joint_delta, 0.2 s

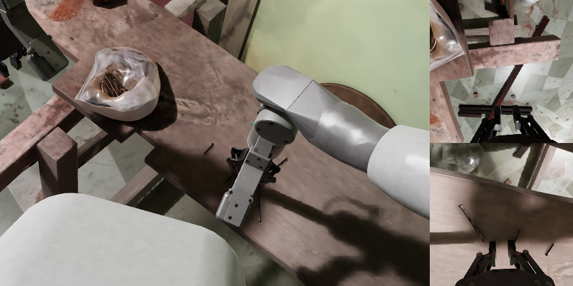R joints 108 20 -130 -84 1 -23 52, 458 -106 25, 9 -1 -100, 13 99 1, 18. L joints -121 46 135 -78 -25 -4 -75, 480 326 111, 0 -1 -100, -90 43 0, 18. Camera -5 -7 876, 52 -3 -86, 24 -96 17

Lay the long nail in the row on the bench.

R508596510389326450449501 L500500500500500500500501
